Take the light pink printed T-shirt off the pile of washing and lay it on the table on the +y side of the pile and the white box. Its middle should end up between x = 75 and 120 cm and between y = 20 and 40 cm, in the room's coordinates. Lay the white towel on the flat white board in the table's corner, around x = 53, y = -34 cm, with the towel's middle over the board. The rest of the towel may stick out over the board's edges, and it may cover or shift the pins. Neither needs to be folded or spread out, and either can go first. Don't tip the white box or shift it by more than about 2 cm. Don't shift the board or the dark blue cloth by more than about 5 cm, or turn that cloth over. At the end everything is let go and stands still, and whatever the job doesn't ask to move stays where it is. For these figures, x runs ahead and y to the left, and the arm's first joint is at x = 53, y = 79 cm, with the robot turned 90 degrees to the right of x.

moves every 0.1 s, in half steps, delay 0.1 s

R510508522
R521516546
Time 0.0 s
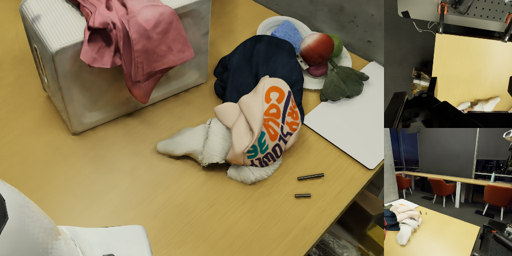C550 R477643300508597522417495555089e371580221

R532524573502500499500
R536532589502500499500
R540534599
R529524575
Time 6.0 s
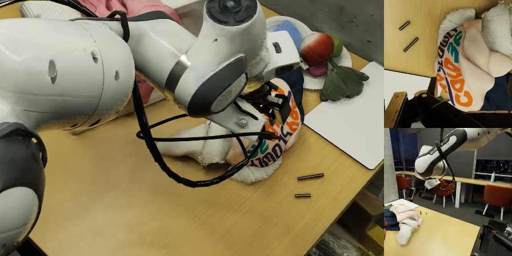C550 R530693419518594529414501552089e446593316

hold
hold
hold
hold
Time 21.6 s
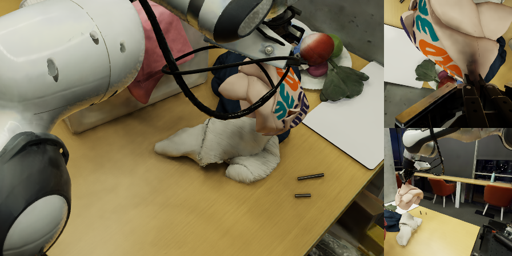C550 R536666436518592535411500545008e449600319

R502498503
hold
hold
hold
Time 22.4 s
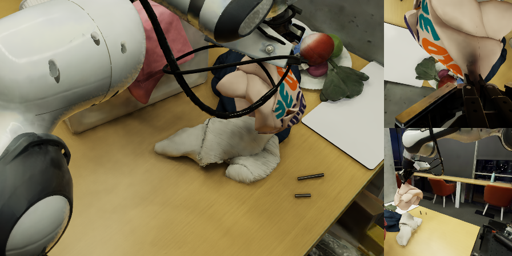C550 R536666437518592536411500545008e450601320

hold
hold
hold
hold
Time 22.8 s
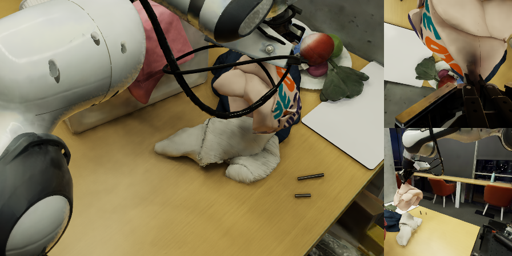C550 R536666437518592536411500545008e450601320

hold
hold
hold
hold
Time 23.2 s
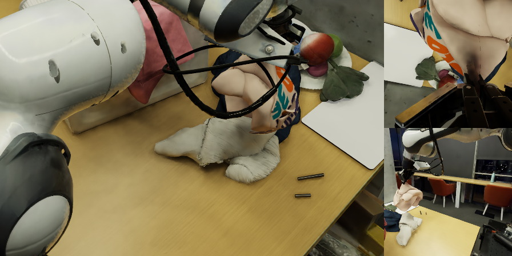C550 R536666437518592536411500545008e450601320

hold
hold
hold
hold
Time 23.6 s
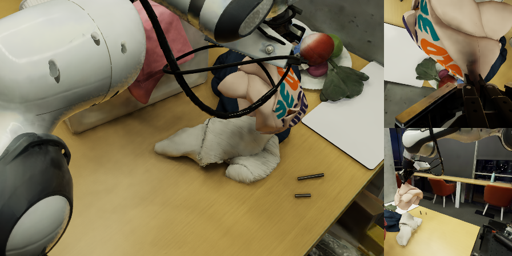C550 R536666437518592536411500545008e450601320

hold
hold
hold
hold
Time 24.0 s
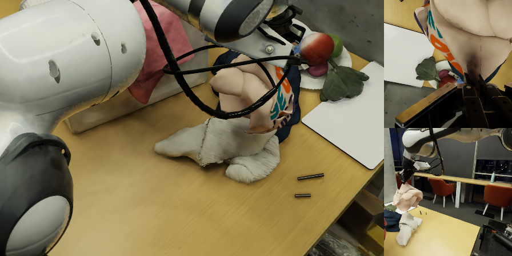C550 R536666437518592536411500545008e450601320

hold
hold
hold
hold
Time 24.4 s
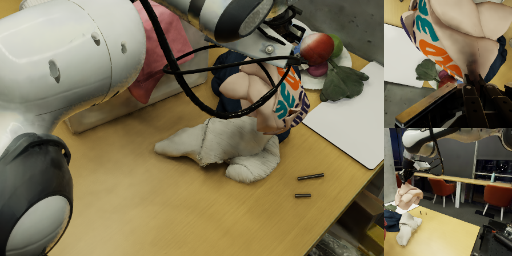C550 R536666436518592536411500545008e450601320

hold
hold
hold
hold
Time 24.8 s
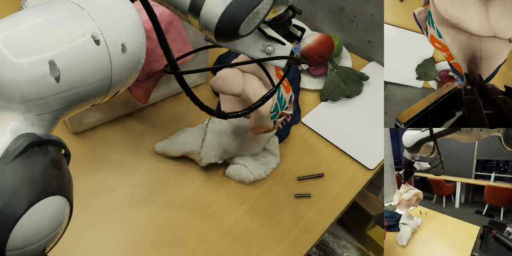C550 R536666436518592536411500545008e450601320

hold
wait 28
R478498486498504501493
R458498470498510501493
R434496455498514501493
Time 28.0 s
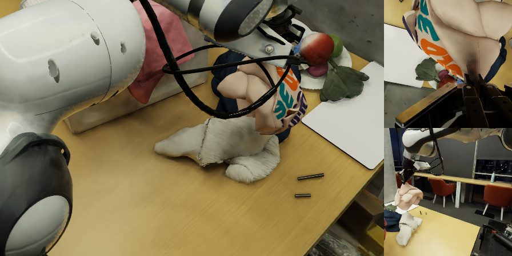C550 R535666436517592535411499546008e448598319

R419494444499518498493
R413494435499520498493
R412496427499522498493
R413496421499522498493
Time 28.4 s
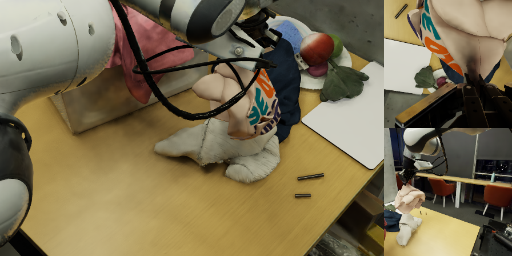C550 R525665432519593532414499551008e442590315

R416496419499524498493
R442496435502518499493
R440498439503518498493
R439500442503520498493
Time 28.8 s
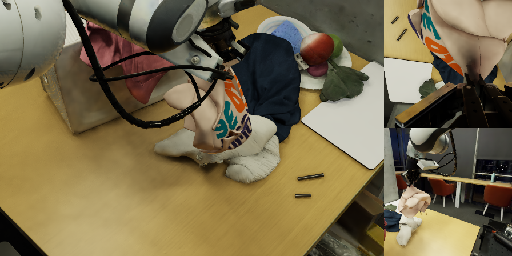C550 R511665423520594528419500559008e433578308

R431502440502522496493
R419504444503524498493
R414506447503526498493
R412508451504528499493
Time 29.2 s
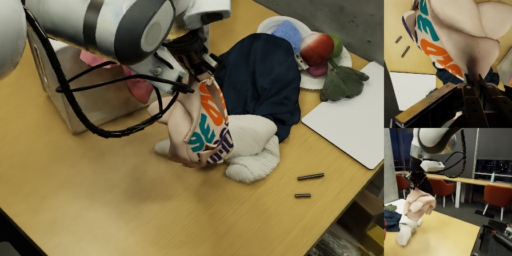C550 R502666416523594525425501566008e427573303

R413514457504528499493
R414518466506528501493
R415522470506528501493
R418526478507530500493
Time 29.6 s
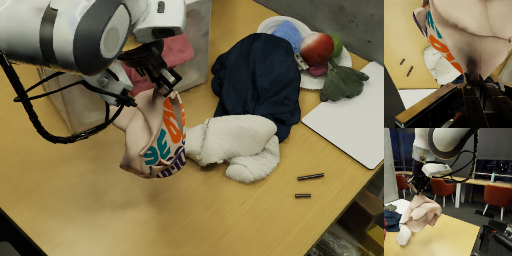C550 R485670410525595519435502576008e421568297

R420530484506530498493
R421532490507530500493
R421534493506530501493
R423534496506530501493
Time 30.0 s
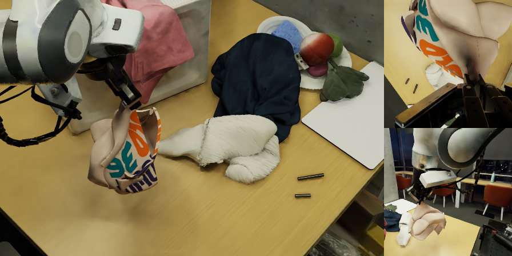C550 R472676407528595515446503584008e418567295

R426534497506530501493
R430540496506528501493
R433548497504524502493
R448544499503520501493
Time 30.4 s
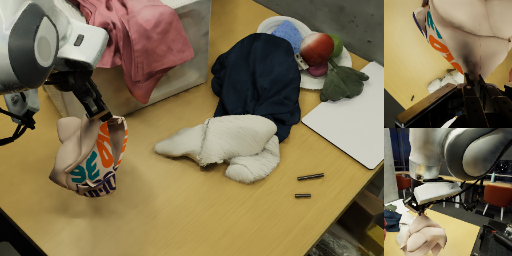C550 R460681406529595512456502590008e415567296

R453556502503516501493
R458566506504514499493
R472554512504510499493
R476560514507508500493
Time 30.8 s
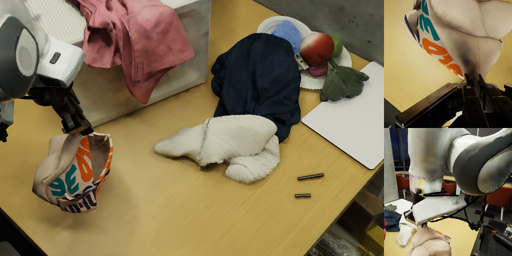C550 R452689404529595509463503593008e413568297

R478562517507506500493
R486548519507504500493
R486550519507502500493
R489546519507502500493
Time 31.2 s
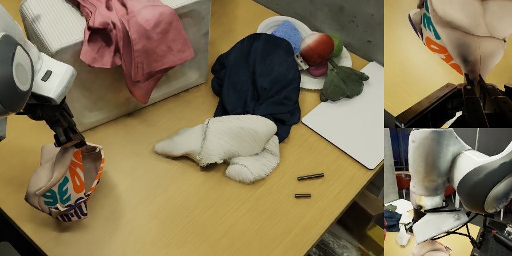C550 R448697403529595508464503593008e412569301

R489544519507502500493
R491538518506502501493
R492534517506502501493
R493528519507502500493
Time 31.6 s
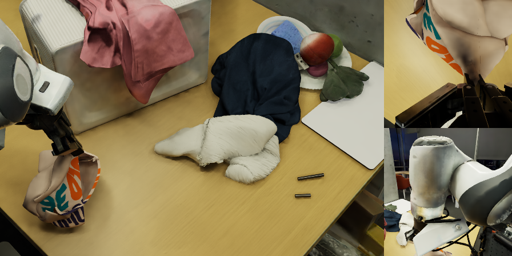C550 R446703403529595508464503593008e412571304

R495526521507502500493
R495526518507502500493
R495526518507502500493
R495526518506502501493
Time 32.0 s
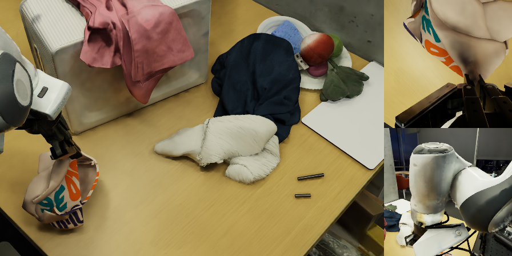C550 R445705403529595508465503593008e411572306

R497522517506502501493
R500516517506502501493
R500512517507502500493
R500512517507502500493
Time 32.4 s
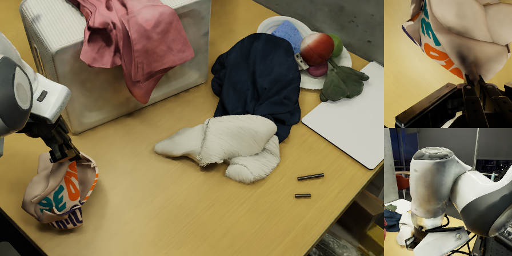C550 R444707403529595508465503593008e411573307

R500510517507502500493
R501510516
R504510514
R504508509
